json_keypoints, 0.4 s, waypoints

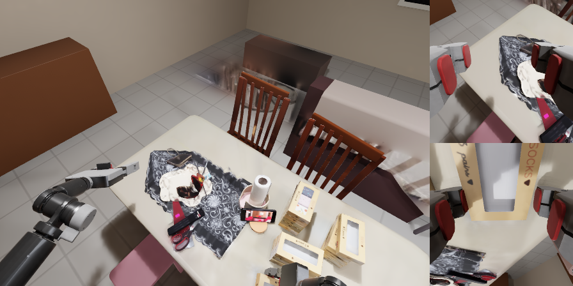R 184 -217 22, 8 22 -97, -94 33 0, 106. L 607 408 293, 73 0 -69, 3 -100 3, 105. Base. Camera 80 -1 1048, 66 0 -75, 0 -100 0
{"right": {"points": [174.3, -243.1, 139.0, 243.2, -237.6, 22.5, 124.3, -196.1, 22.1]}, "left": {"points": [520.0, 408.5, 374.9, 609.3, 346.2, 294.8, 605.3, 470.7, 290.4]}, "base": [0.0, 0.0, 0.000]}

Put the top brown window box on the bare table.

{"right": {"points": [171.0, -254.8, 140.6, 241.7, -244.1, 25.5, 122.5, -203.6, 24.8]}, "left": {"points": [520.1, 408.3, 374.9, 609.4, 345.3, 294.7, 605.5, 471.2, 290.5]}, "base": [-0.2, 0.0, 0.000]}
